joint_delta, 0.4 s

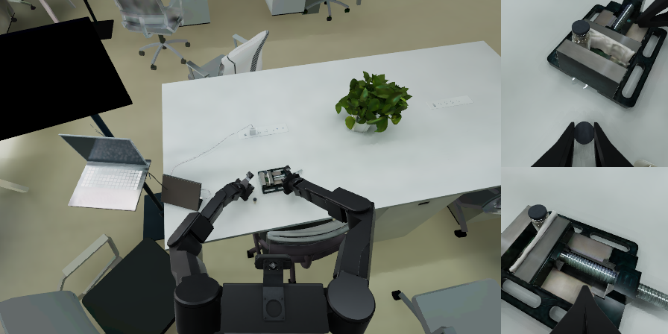R joints -69 23 108 -57 -88 -1 7, 626 -101 39, 62 46 -64, 59 -80 0, 0. L joints 44 -19 -52 60 42 -17 -34, 588 62 36, 51 -54 -67, -72 -69 0, 18. Camera -82 46 1257, 55 1 -84, 0 -100 -1

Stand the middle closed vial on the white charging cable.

R515501511496499498510500 L500501501500500500498527
